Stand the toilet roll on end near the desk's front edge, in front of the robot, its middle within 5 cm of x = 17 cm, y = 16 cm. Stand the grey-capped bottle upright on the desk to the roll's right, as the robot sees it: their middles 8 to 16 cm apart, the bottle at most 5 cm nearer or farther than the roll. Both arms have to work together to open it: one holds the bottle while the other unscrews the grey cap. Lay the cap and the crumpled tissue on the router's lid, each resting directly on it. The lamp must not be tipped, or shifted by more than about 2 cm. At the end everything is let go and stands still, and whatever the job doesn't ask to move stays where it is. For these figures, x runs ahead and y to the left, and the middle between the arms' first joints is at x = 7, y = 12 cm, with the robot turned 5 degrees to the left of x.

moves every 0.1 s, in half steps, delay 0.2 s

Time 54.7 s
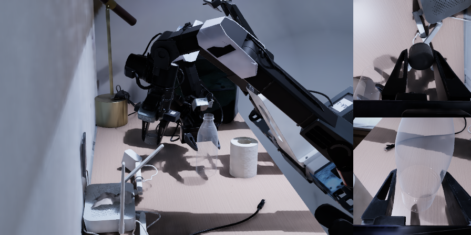C518 R523634596529521407405500470057 L482622568477597499407479531030

R549504612504476496490 L439588469493528511490
R553504611505476495490 L457584475495518505490
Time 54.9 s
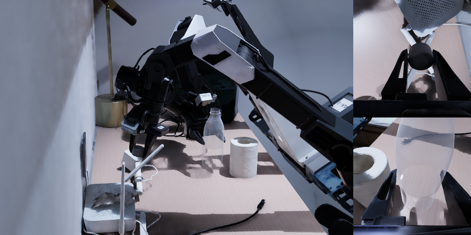C518 R528634607539521410408499460057 L474629564471596500415474545030

R554506603503478494490 L477574487498510500490
R555506597503480492490 L487566492
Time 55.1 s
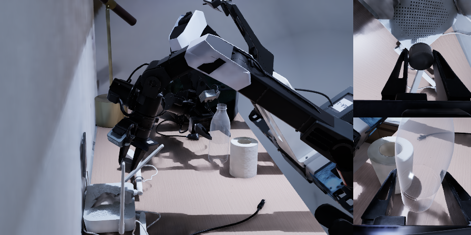C518 R535633620549520415414497450057 L467637561466594501422471555030

R538516569505488493490 L496546500
R523524545505494491490 L502532502
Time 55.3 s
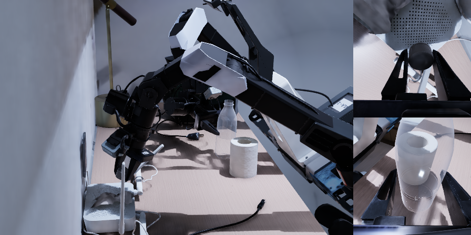C518 R539634627554520418417497444057 L466641560466594501422471556030

R510526521503498494490 L502516502
R505524511505500493490 L502506502
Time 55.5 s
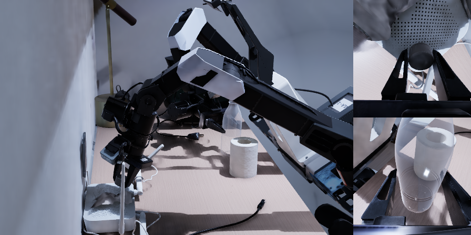C518 R543635633558519421419498441057 L465645560467594500422472556030

R502518504 L502504502
R498514502
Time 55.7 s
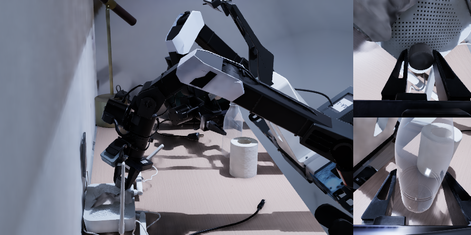C518 R544637634559519421420500440057 L465646560467594500422473556030

R500508504
R500504504
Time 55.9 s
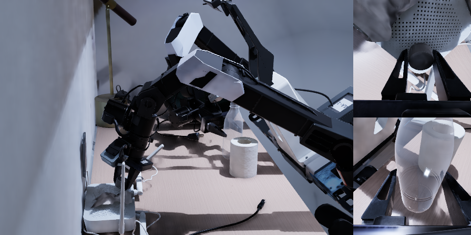C518 R544639634559519421420500440057 L465646560467594500422472556030

R500502504
R500502504
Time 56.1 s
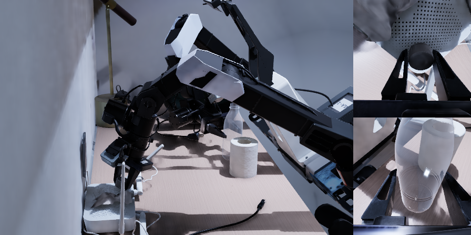C518 R544639634559519421420500440057 L465646560467594501422472556030

R500502504
hold
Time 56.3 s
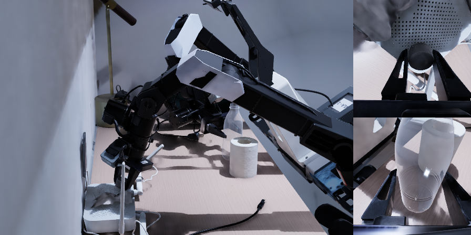C518 R544639634559519421420500440057 L465646560467594501422472556030

hold
hold
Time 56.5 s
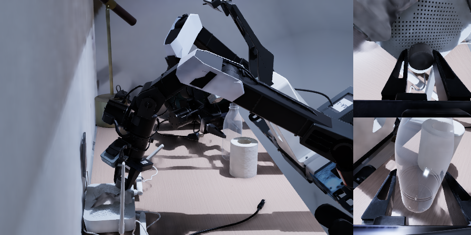C518 R544639634558519421420500441057 L465646560467594501422472556030

hold
R500502500502500500539 L500500500500500500519
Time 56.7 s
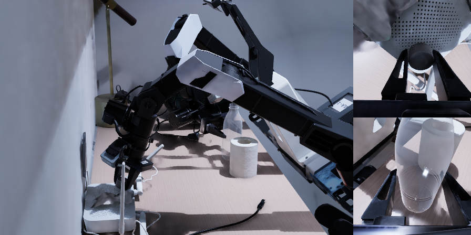C518 R544639634558519421420501441057 L465646560467594501422472556030

R500502500502500500539 L500500500500500500519
R500502500500500500533 L498500500500500500516
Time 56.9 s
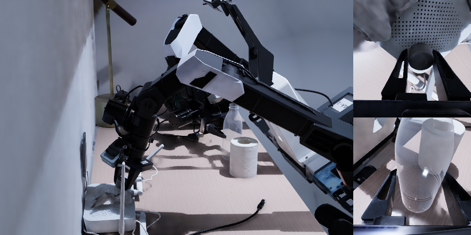C518 R544639634558519421420501441059 L465646560467594501422472556031

R500502500500500502513
hold
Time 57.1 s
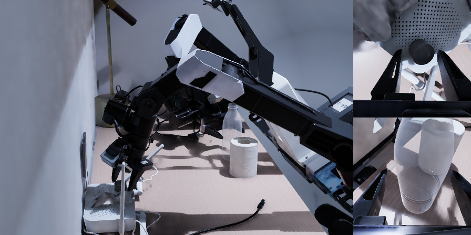C518 R544639634558519421419501441087 L465647560467594501422472556046

hold
hold
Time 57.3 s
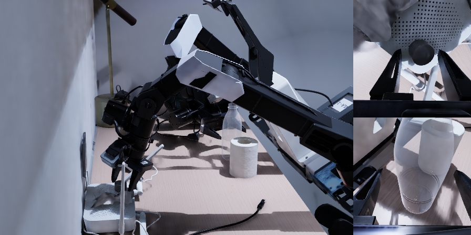C518 R544639634558518421419501441094 L465647560467595501422472556047

hold
hold
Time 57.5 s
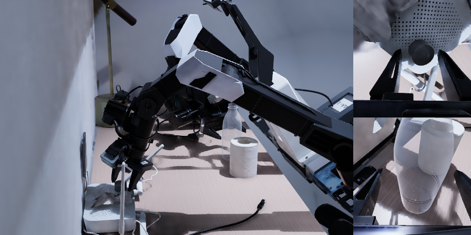C518 R544639634558518421419501441094 L465647560467594501422472556047

hold
R490490513500502500500 L508480499
R481482524500506500500 L514460498
R466470536502510500500 L522432499
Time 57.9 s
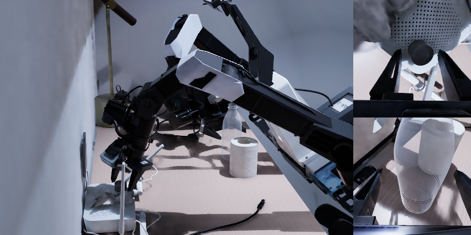C518 R544639635558519421420501441094 L465647560467595501422472556047

R459464543500510500500 L522410499
R461466542500510500500 L520410500
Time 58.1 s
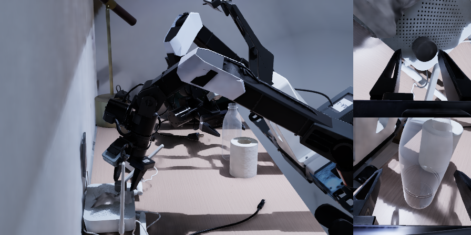C518 R542637638557519420419501442094 L467644560469595501421474556047

R464474534502510498500 L516420502
R480486520502506498500 L510452501
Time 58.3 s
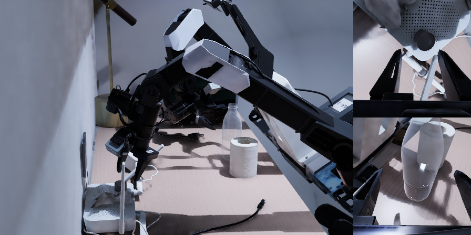C518 R539633642555519419417500444094 L470637559469595501421474556047

R487496507 L502476502
R496500500 L500490502
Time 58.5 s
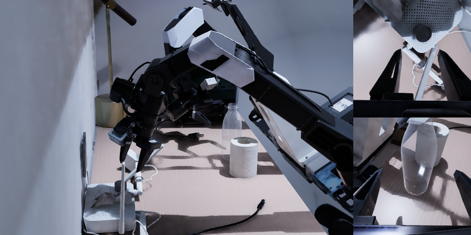C518 R537631645553519418416501446094 L471632559469595501422474556047

L500494502
L502496502
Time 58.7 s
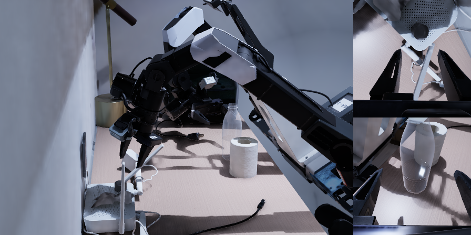C518 R536631645553519417415502447094 L471630559468595501422473556047

L502496502
hold
hold
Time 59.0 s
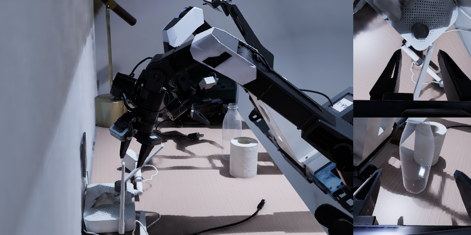C518 R536631645553519417415502447094 L471630559468595501422473556047

hold
hold
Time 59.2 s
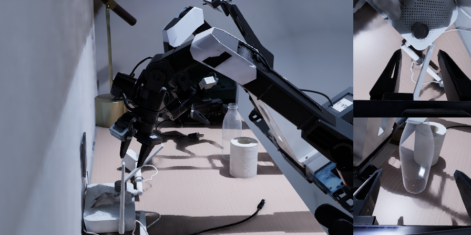C518 R536631645553519417415502447094 L472630559468595501422473556047

hold
hold
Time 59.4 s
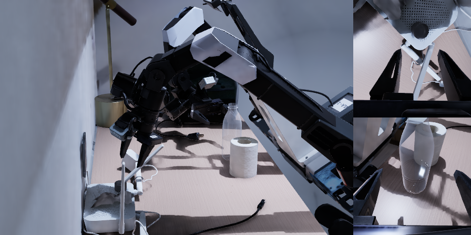C518 R536631645553519417415502447094 L472629559468595501422473556047

hold
hold
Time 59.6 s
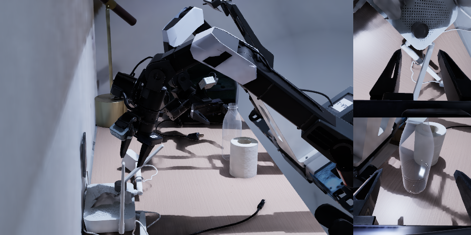C518 R536631645553519417415502447094 L472629559468595501422473556047

hold
hold
